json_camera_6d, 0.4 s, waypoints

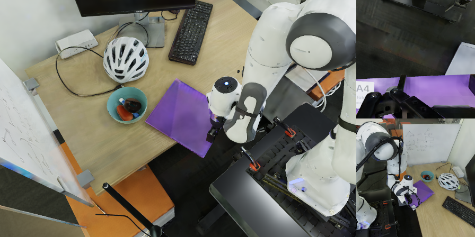R 166 62 1082, 6 49 87, -53 75 -39, 88. Camera 987, 1 -46 -89
{"arm": {"position": [0.166, 0.062, 1.082], "rotation": [0.845, 0.440, -0.304, -0.532, 0.752, -0.389], "gripper": 0.088}}

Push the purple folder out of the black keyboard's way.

{"arm": {"position": [0.166, 0.054, 1.068], "rotation": [0.838, 0.452, -0.306, -0.543, 0.745, -0.387], "gripper": 0.088}}
